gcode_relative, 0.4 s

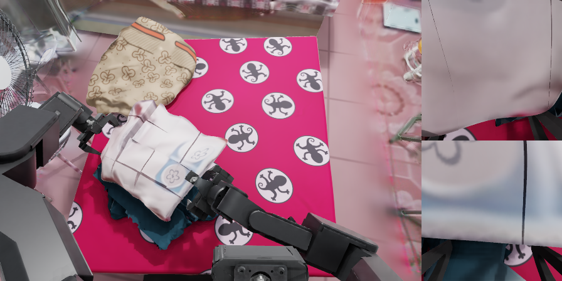R 327 88 85, 47 51 -72, 83 -54 16, 95. L 460 365 85, -31 -65 -70, -84 53 -12, 87. Camera 85 44 849, 46 2 -89, 3 -100 -1

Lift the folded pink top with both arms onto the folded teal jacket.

T1 G91 G1 X0.0 Y0.0 Z0.0 A0.0 B0.0 C0.0 S94.5
T2 G91 G1 X-0.3 Y-1.2 Z-0.8 A0.3 B-0.1 C-0.1 S88.2
